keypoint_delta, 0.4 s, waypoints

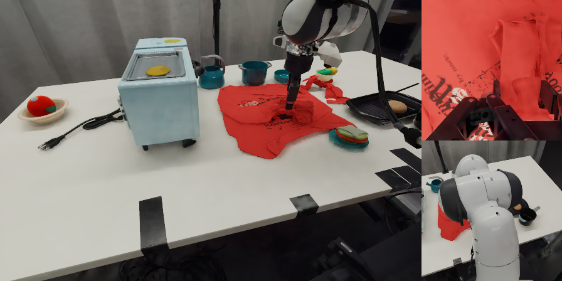R 255 340 624, 2 100 2, -30 2 -95, 51. Camera 391, -2 62 78, 100 3 0

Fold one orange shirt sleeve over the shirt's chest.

R510517543477502459515499530
